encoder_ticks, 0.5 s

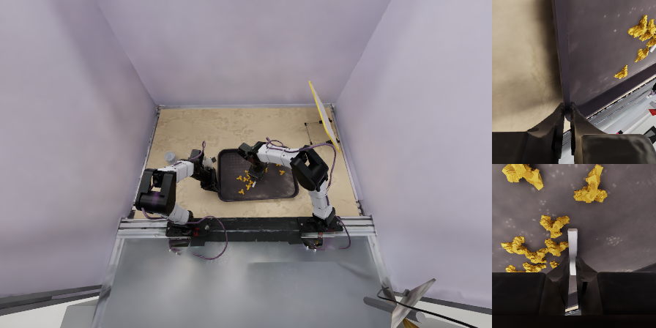R joints 48 120 84 -56 8 77, 238 -22 18, 7 -13 -99, -49 -87 8, 8. L joints -10 89 37 -31 30 -14, 187 176 23, 1 -52 -85, 3 -85 52, 8. Camera -153 43 962, 45 -1 -89, -3 -100 0
2596,3414,3008,1411,2144,2923,8,1938,3057,2469,1697,2394,1889,8

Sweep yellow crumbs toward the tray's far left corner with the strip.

2579,3584,3276,1308,2127,3107,0,1938,3057,2469,1697,2394,1889,0
